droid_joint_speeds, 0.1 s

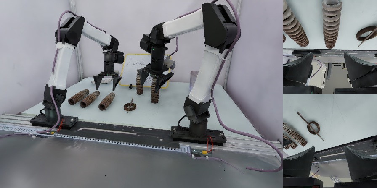R joints 48 77 63 -61 9 82, 174 -97 146, 29 9 -95, -53 -82 -24, 81. L joints -26 113 88 -79 5 -27, 242 153 97, -25 2 -97, 2 -100 -2, 82. Camera -598 -197 403, 92 17 -36, 18 -98 0

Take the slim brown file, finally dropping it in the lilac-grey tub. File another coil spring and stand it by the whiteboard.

[0.53, 0.28, 0.08, 0.12, 0.47, -0.13, 0.04, 0.01, 0.01, -0.01, 0.01, 0.03, 0.03, 0.03]
